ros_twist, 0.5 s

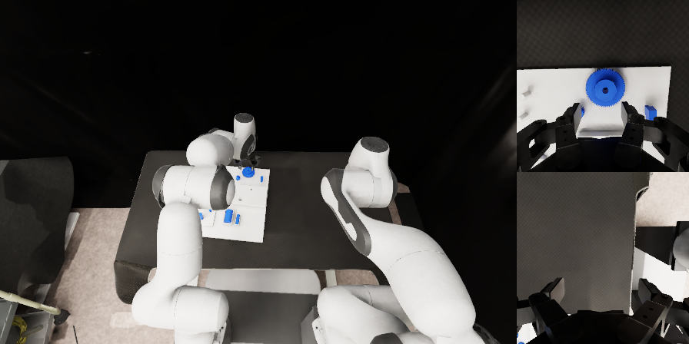R 320 -251 308, -3 1 -100, -100 1 3, 85. L 662 97 76, 1 1 -100, -10 -99 -1, 48. Camera -154 41 1202, 57 0 -82, 0 -100 0

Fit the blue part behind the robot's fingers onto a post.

right_twist: {linear: {x: 0.000, y: 0.000, z: 0.000}, angular: {x: 0.00, y: 0.00, z: 0.00}}
right_gripper: {position: 0.085}
left_twist: {linear: {x: 0.007, y: -0.005, z: -0.016}, angular: {x: 0.00, y: 0.00, z: 0.00}}
left_gripper: {position: 0.048}
